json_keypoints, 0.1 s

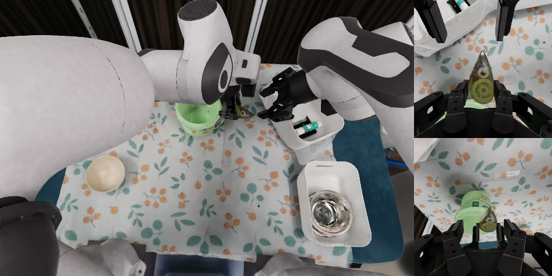R 434 -134 239, 5 56 -83, -99 11 1, 58. L 432 -59 204, -4 -31 -95, -99 15 -1, 36. Camera 80 7 838, 37 1 -93, 8 -100 2
{"right": {"points": [427.8, -200.4, 338.0, 472.8, -137.7, 238.2, 395.3, -129.5, 238.9]}, "left": {"points": [436.6, -21.5, 317.4, 404.1, -55.1, 203.4, 459.3, -63.3, 203.8]}}

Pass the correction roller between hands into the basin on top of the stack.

{"right": {"points": [416.1, -198.9, 338.5, 462.6, -138.5, 237.9, 385.3, -129.3, 237.9]}, "left": {"points": [434.4, -24.1, 320.4, 420.0, -62.8, 207.3, 439.9, -65.1, 207.3]}}
